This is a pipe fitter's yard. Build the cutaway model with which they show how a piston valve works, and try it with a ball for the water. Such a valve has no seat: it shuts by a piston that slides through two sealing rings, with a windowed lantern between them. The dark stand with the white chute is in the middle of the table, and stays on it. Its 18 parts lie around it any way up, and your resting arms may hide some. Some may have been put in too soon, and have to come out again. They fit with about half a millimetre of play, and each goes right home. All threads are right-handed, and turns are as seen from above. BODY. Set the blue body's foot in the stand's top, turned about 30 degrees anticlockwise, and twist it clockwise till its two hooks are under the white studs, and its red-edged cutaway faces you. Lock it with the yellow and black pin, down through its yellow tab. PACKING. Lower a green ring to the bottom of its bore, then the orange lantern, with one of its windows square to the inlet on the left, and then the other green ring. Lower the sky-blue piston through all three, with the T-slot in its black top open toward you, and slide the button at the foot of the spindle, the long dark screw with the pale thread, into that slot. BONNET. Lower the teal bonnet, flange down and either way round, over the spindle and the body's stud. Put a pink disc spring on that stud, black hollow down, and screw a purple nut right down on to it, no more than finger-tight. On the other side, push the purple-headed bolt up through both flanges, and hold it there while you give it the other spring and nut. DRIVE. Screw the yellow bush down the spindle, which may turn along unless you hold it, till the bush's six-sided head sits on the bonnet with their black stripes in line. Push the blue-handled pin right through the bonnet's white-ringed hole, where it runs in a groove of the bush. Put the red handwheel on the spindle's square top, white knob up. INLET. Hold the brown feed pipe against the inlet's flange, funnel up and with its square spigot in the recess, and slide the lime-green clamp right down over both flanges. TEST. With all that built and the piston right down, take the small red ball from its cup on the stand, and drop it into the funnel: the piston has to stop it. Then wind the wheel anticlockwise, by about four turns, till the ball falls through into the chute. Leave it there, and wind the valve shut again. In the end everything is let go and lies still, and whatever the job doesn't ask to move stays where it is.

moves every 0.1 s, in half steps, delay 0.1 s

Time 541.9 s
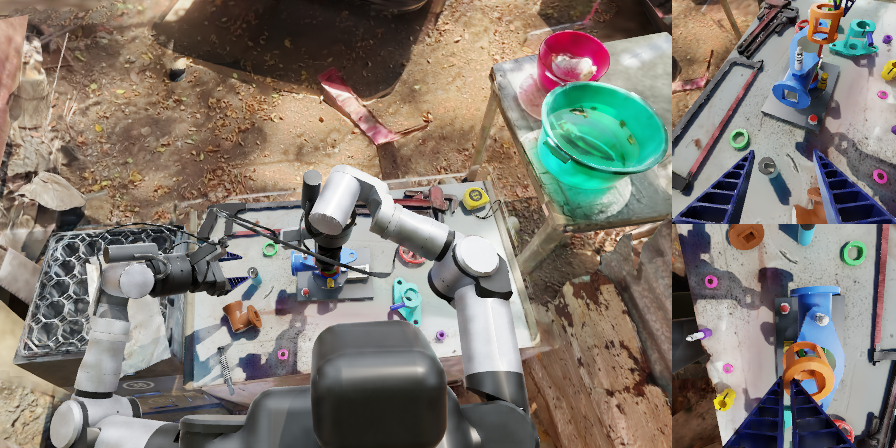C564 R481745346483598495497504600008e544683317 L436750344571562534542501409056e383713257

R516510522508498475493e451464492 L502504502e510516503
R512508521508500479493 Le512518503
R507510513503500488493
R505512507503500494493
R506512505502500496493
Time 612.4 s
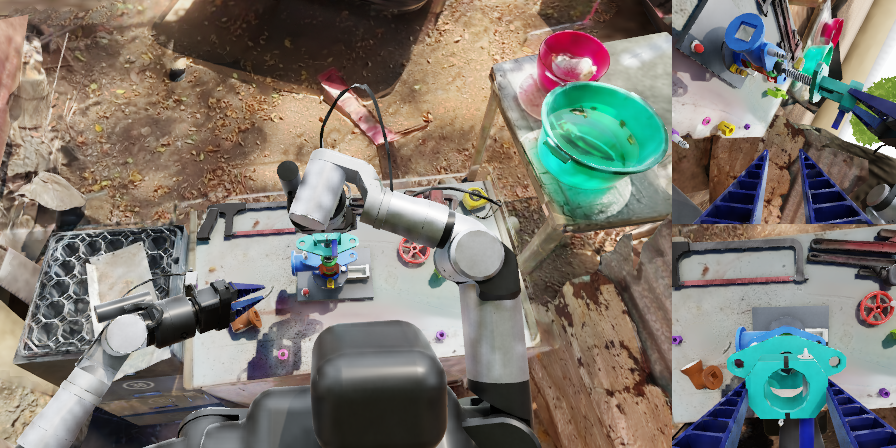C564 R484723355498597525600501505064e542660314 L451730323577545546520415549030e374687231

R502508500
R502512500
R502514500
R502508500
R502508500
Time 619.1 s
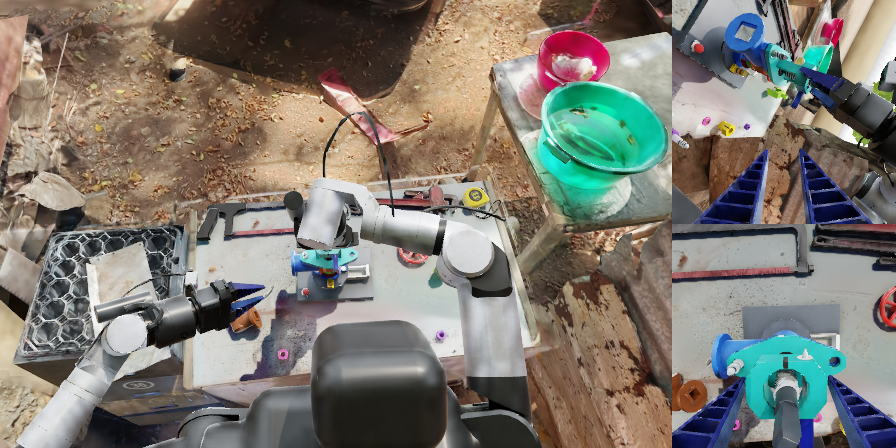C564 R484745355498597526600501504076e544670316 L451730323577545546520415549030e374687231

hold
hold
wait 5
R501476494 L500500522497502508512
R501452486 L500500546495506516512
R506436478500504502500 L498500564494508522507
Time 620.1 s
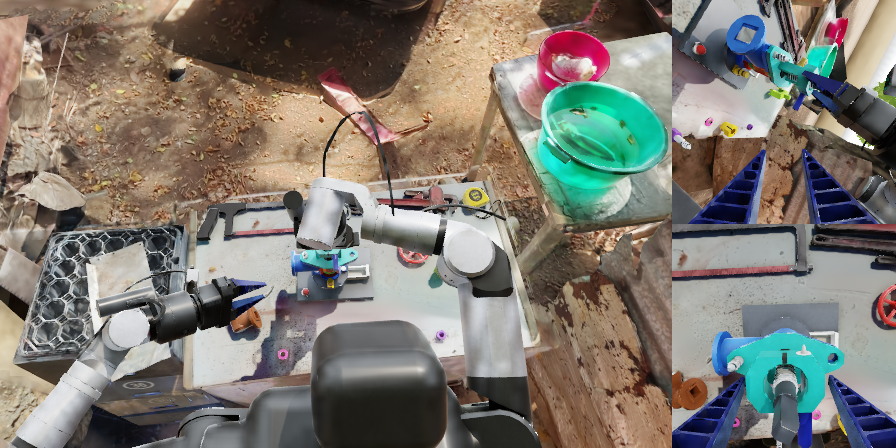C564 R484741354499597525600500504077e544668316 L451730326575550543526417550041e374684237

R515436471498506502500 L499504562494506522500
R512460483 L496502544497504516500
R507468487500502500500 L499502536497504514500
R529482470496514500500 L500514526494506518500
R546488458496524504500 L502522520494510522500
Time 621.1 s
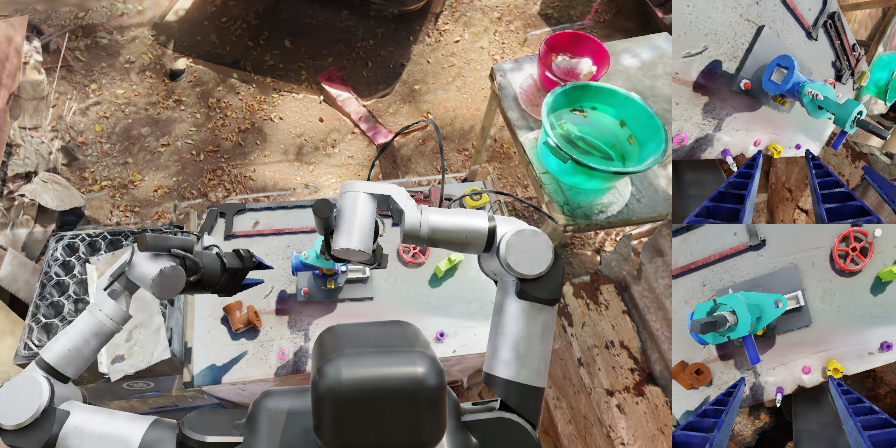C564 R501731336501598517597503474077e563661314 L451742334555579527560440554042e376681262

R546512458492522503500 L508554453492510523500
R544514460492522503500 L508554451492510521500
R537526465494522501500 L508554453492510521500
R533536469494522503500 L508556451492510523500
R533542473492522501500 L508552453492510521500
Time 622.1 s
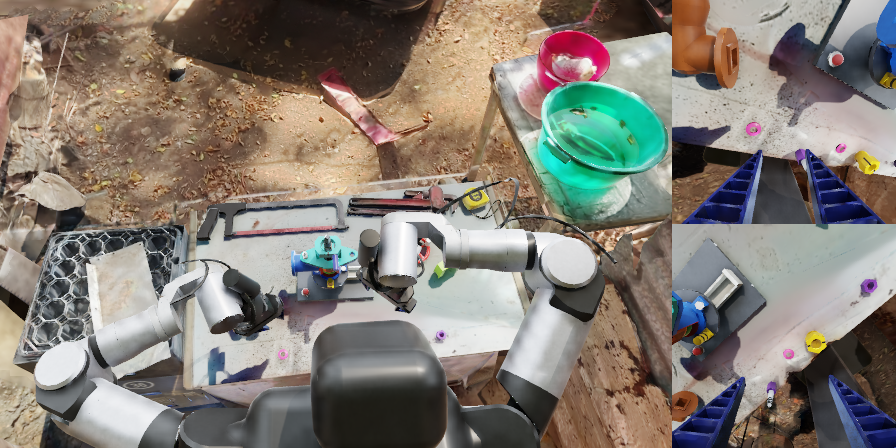C564 R517750322501600504577502436077e581669310 L452771312520598508585479549042e383693274

R524562480492522501500 L506554452490510521500
R515550487494514499500 L506552456492508519500
R507538493498506500500e506532501 L505550464494506518500
R502530496e504530500 L505542468493506513500
R502524496 L502534476495506512500
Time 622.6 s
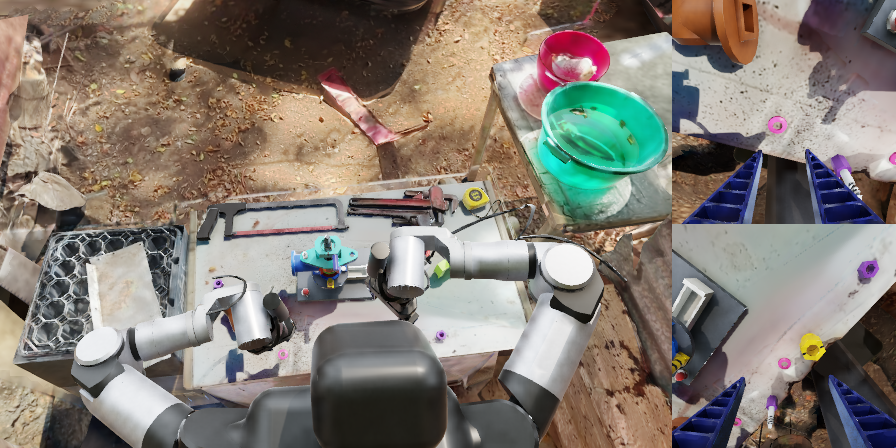C564 R520762319500600501569500428077e584675310 L454783302504600501590496544042e389703280

R500514498 L499524486497502508500
R500506498 L501520492
L498520498
L500522496
L500518498
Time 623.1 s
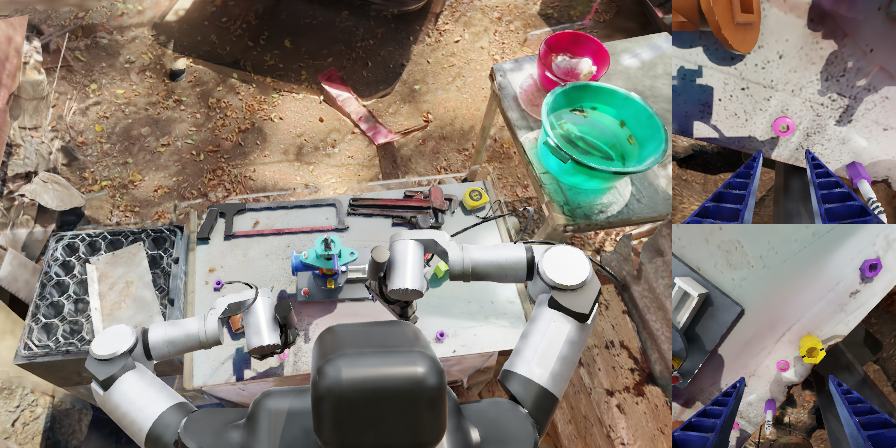C564 R520764319500600501569500428077e585677310 L453789300500600500590500543042e392707281

L500514498
L500514498
L502514498
L500514498
L500510498
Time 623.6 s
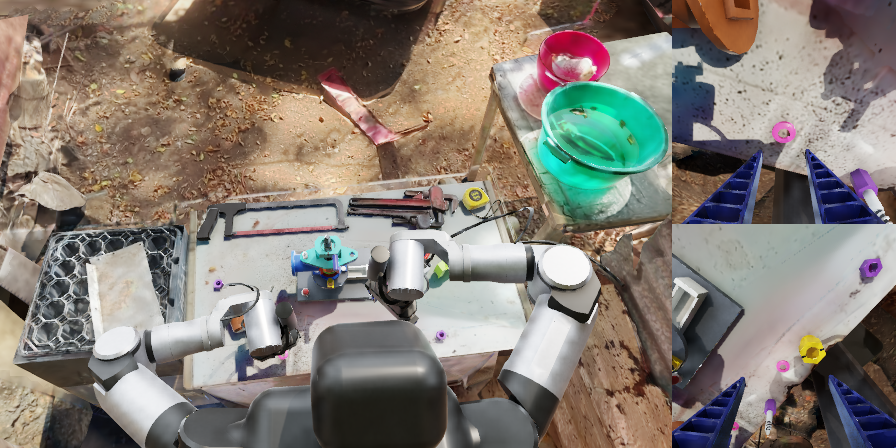C564 R520764319500600501569500428077e585677310 L453792300500600500590500543042e392709281

L500506498
L502504498
hold
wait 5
L500506500
L500510500
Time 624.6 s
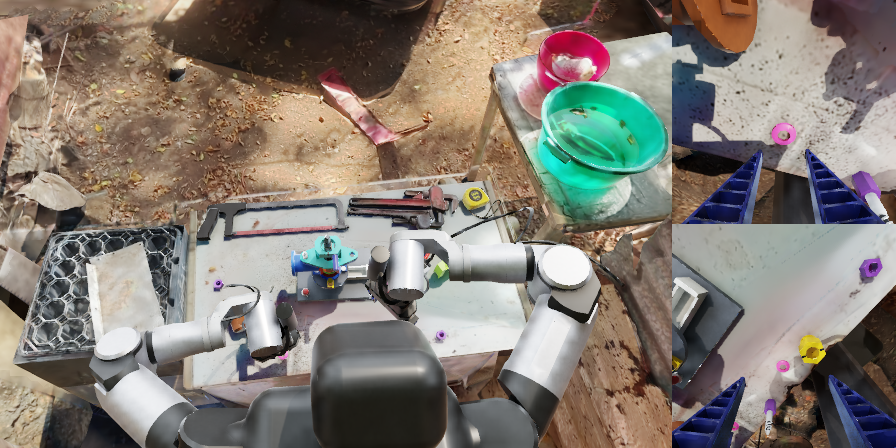C564 R520764319500600501569500428077e585677310 L454793300500600500590500543042e392710281

L498512498
L498508498
L500508498
L500510500
L500512500
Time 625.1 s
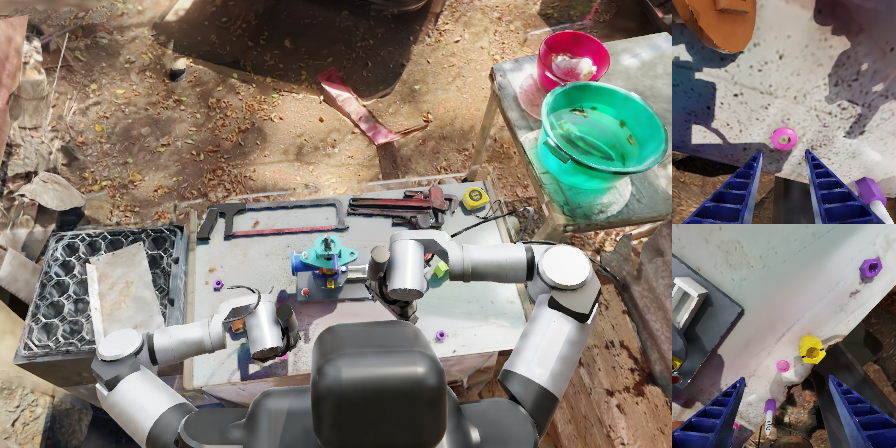C564 R520764319500600501569500428077e585677310 L453795300500600500590500543042e393711280

L500508500
L500508500
L500510500
L498512498
L500508498
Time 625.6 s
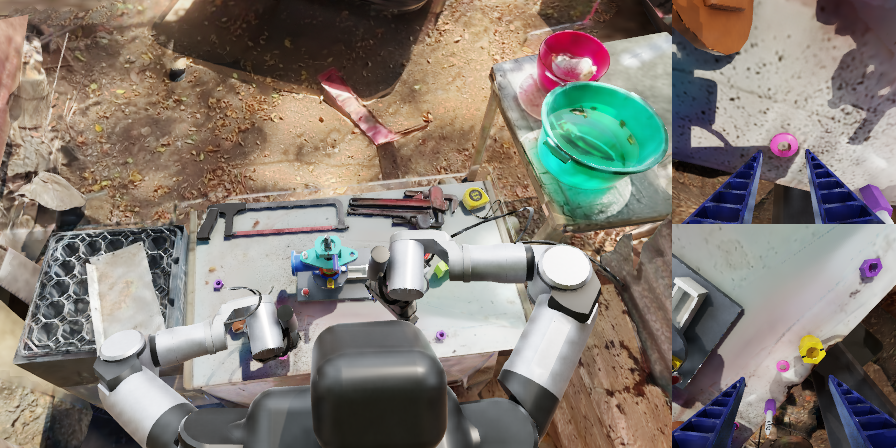C564 R520764319500600501569500428077e585677310 L453798300500600500590500543042e393712280

L500508500
L500512500
L498514500
L500508498
L500500500
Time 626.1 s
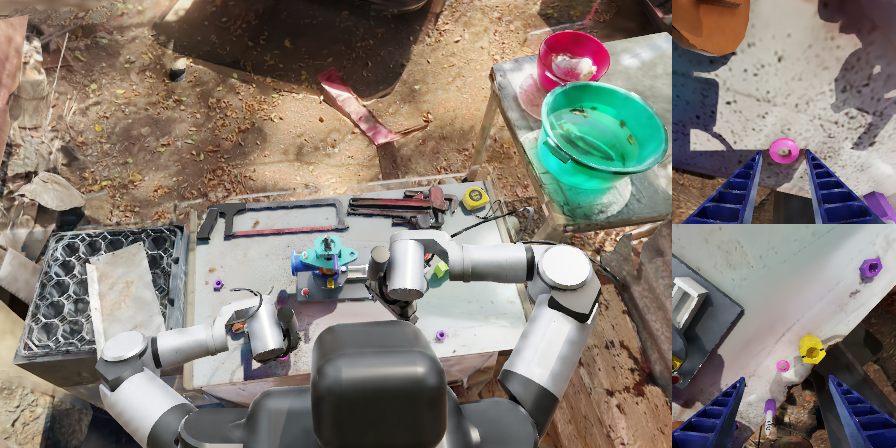C564 R520764319500600501569500428077e585677310 L453800300500600500590500543043e393713279

hold
L500498500
L500496500
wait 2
L500498500500500500470
L500498500500500500470
L500498500500500500482
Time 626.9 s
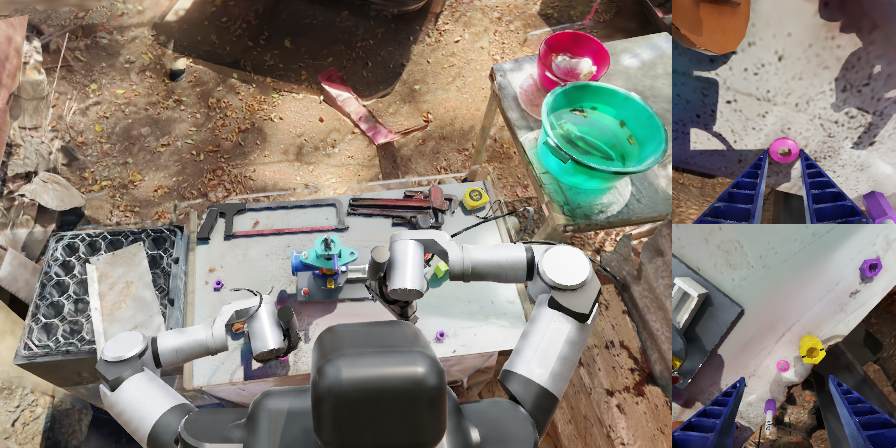C564 R520764319500600501569500428077e585677310 L453799300500600500590500543026e393713279

L500498500500500500487
L500498500500500500487
L500500500500500500487
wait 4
L498476502
L498454502
L505424510502494500490
L509406515502486500490
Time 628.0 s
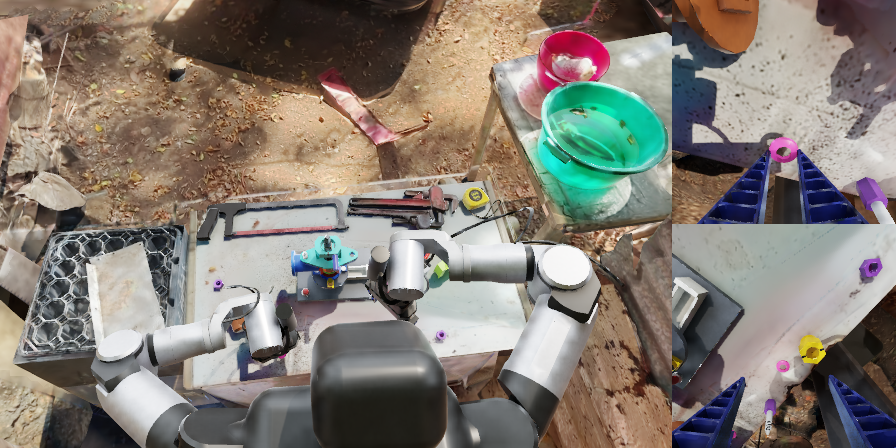C564 R520764319500600501569500428077e585677310 L453791299500600499589501546026e393709281

L511398529502480498490
L511398533502474498490
L511396537504470500490
L511396537502472500490
L513398539502472500490e511428535
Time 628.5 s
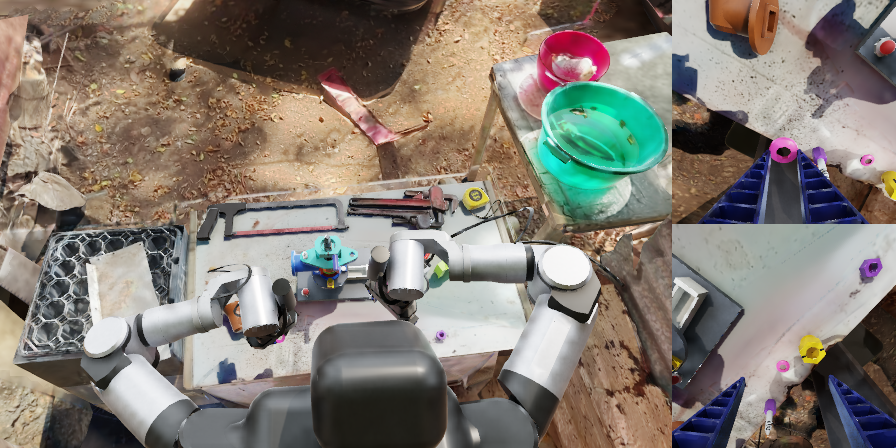C564 R520764319500600501569500428077e585677310 L456764306500600499575501566026e394699288

L514400543502468500490e513418533
L516416564504466500490
L521432578502466500490
L525462577500470500490
L526484575500476500490e538466529
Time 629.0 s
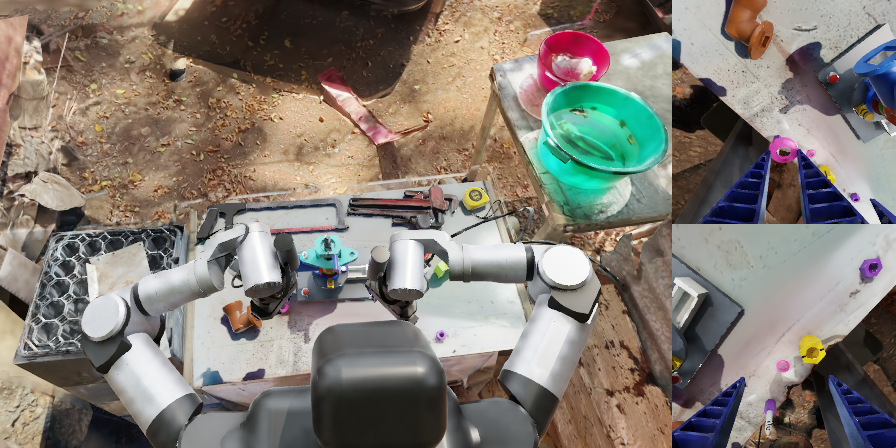C564 R520764319500600501569500428077e585677310 L461745322500600501553500585026e401686297

L522496566500478500490e534464525
L520496570500478500490
L522500568500478500490
L520502568500478500490
L519502562500482500490e544478522
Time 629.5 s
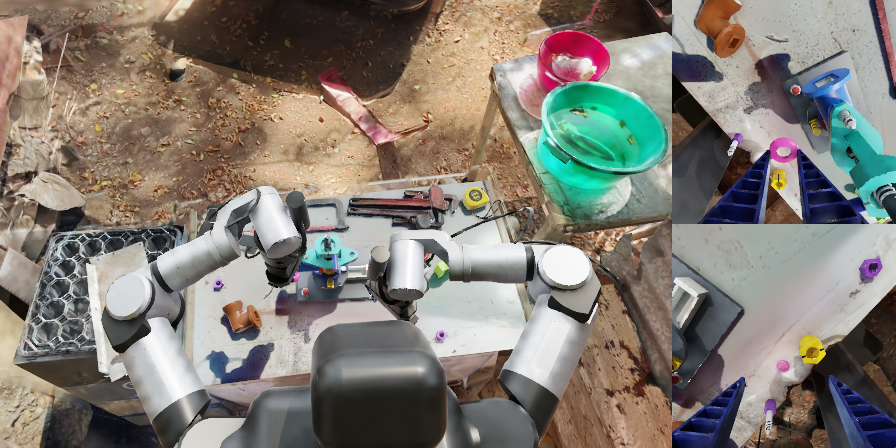C564 R520764319500600501569500428077e585677310 L466745339500600500536499593026e411682303

L515502556500484500490e541474518
L512500547500486502490
L511500535500488500490
L508500529500490500490
L504502518
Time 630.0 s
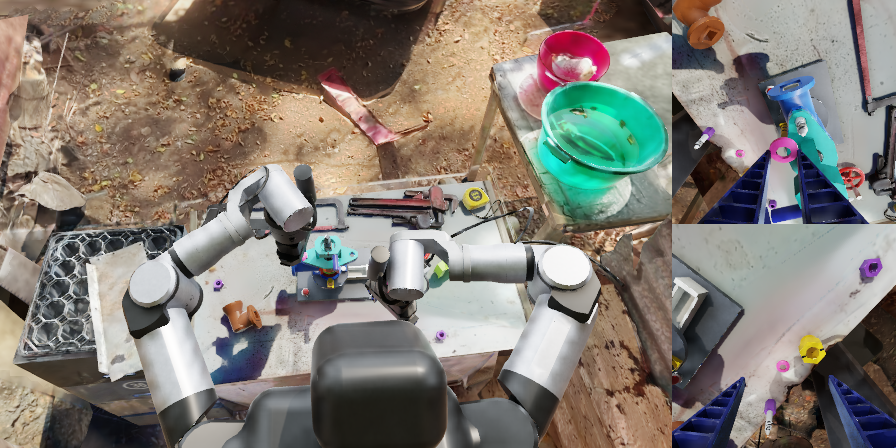C564 R520764319500600501569500428077e585677310 L470745350500600500525500597026e419679307

L503508510e512486503
L503512510500498500490e508486503
L499510512
L501510508500496500490
L503512506
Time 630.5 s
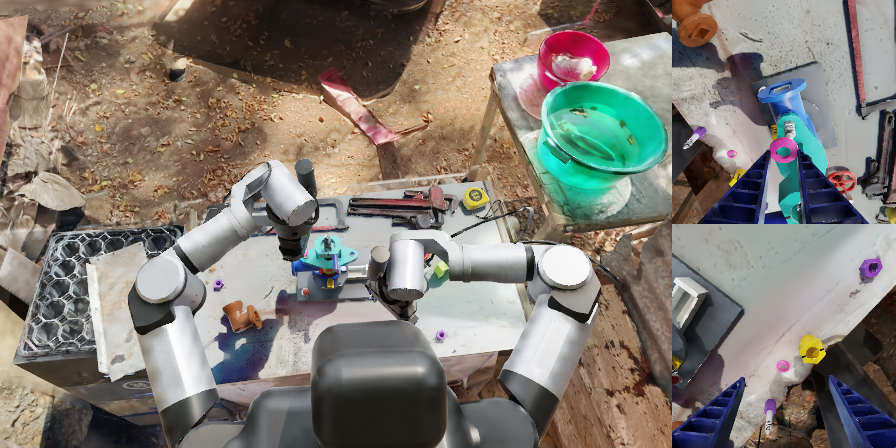C564 R520764319500600501569500428077e585677310 L470747352500600500523500597026e421677308

L503512508
L503512506
L502508504
L500506502
L500504500
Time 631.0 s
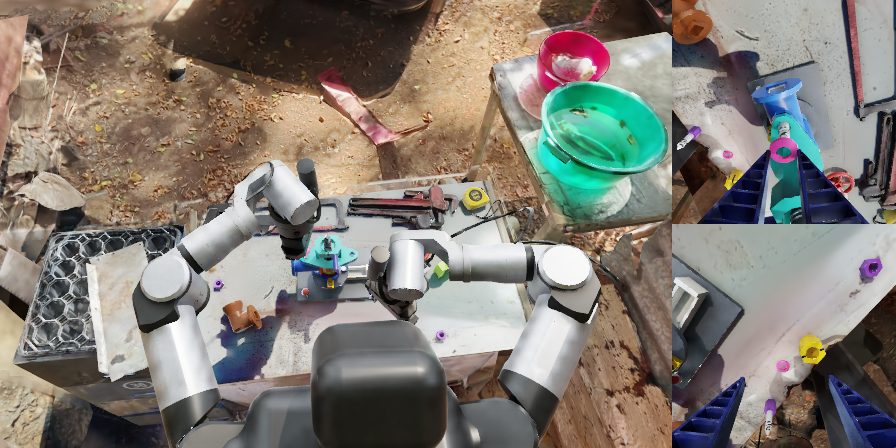C564 R520764319500600501569500428077e585677310 L471748354500600501522499597026e422678308

L500504500
L500504500
L500504500
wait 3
L500506500500500502490
L500510500500500504490
L500508500
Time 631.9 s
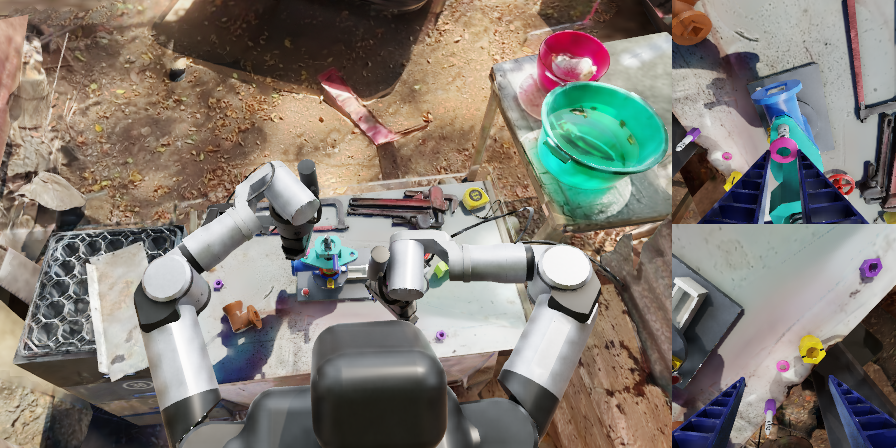C564 R520764319500600501569500428077e585677310 L471750354499600500523500597026e423679308

L498504500
L498504500
L500508500
L500510500
L500512498
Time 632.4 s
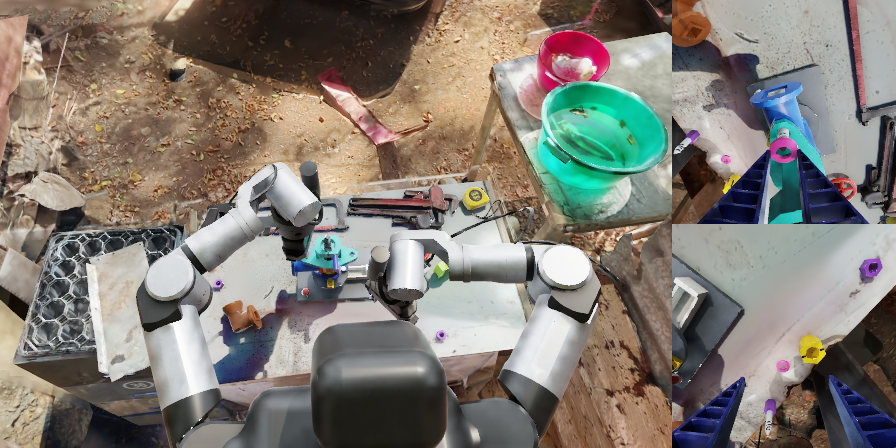C564 R520764319500600501569500428077e585677310 L471751354499600500523500597026e423679308

L500512498e498494500
L500512498e498494500
L498508500
L500510500
L500512498
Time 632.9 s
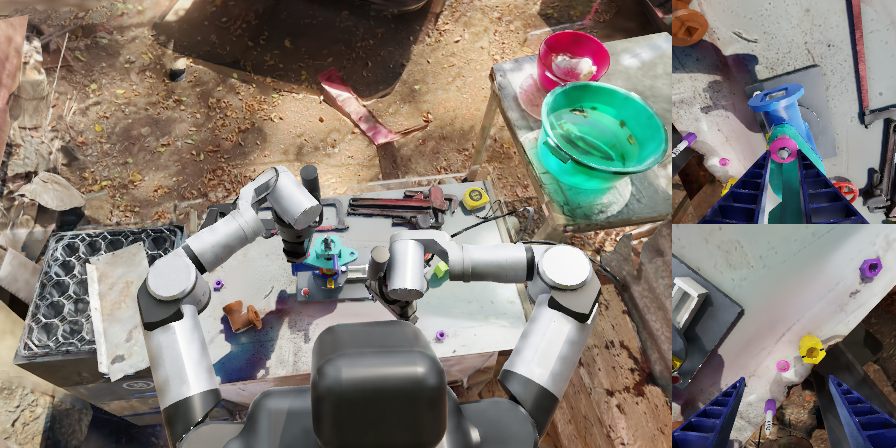C564 R520764319500600501569500428077e585677310 L471754354499600500522500597026e423680308

L500512498
L500512498
L500512500
L500512498
L502506500
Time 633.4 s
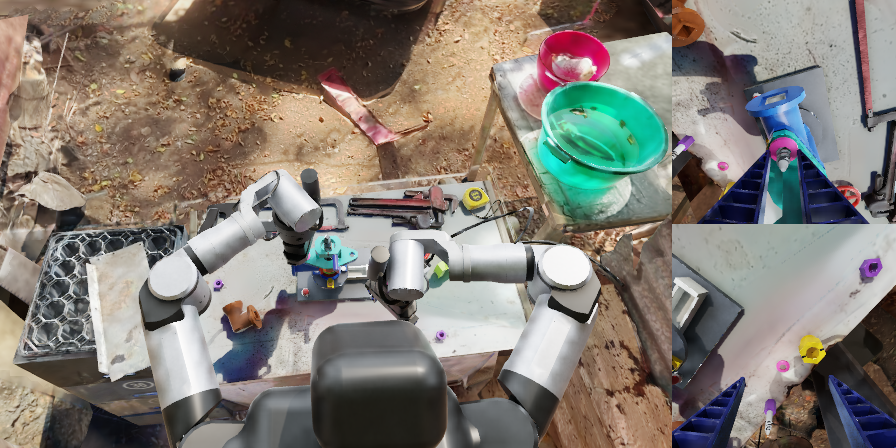C564 R520764319500600501569500428077e585677310 L470757354499600500522500597026e423681308

hold
hold
hold
L500498500502500500514
L500498500502500500506
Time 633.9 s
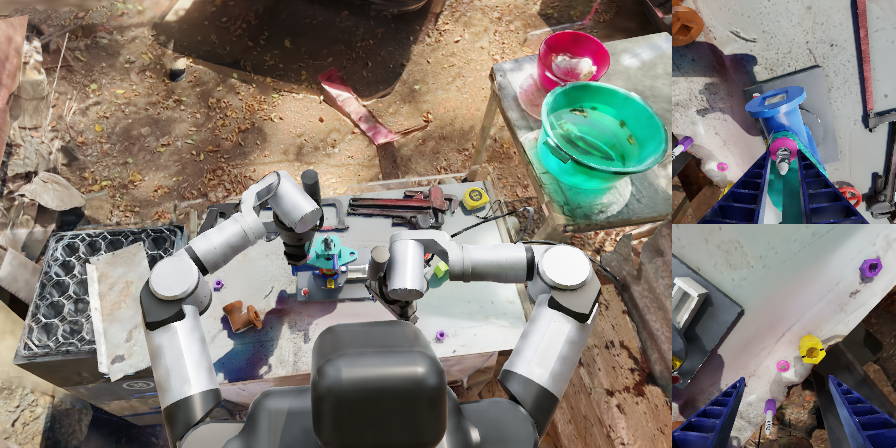C564 R520764319500600501569500428077e585677310 L471758354498600501522500597029e423681309

hold
hold
hold
hold
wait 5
L500476500
